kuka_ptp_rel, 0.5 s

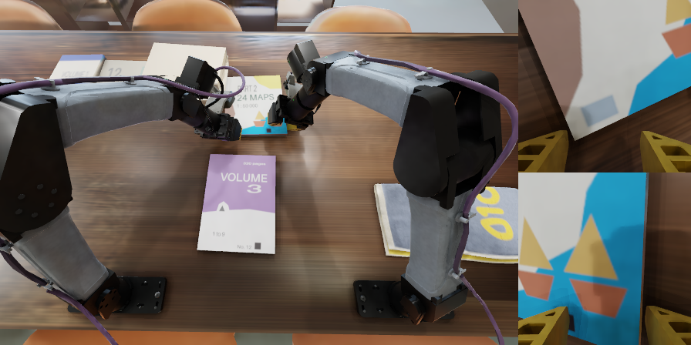R joints 24 133 105 -45 -17 26, 446 -57 26, 13 38 -92, 3 -93 -38, 46. L joints -23 117 78 -29 15 -12, 406 95 31, 24 -38 -89, -28 -91 31, 45. Camera 54 1 554, 41 1 -91, 1 -100 0

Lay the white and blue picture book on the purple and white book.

R: PTP_REL {A1 2.53, A2 -5.82, A3 -12.22, A4 6.69, A5 2.24, A6 2.85}
R: GRIP(45.4)
L: PTP_REL {A1 -0.62, A2 -5.03, A3 -10.90, A4 4.73, A5 -1.98, A6 -1.23}
L: GRIP(45.0)
